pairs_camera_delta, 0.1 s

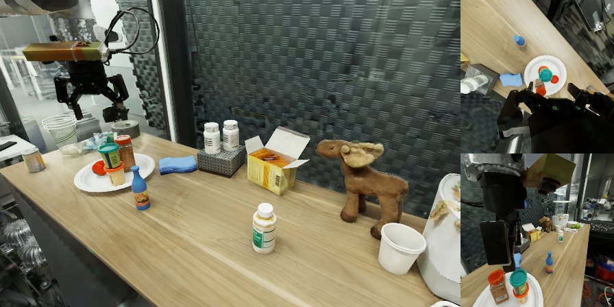R -322 -86 597, 1 89 45, -100 6 -8, 84. Camera 373, -2 -89 -45

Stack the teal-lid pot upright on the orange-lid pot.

done
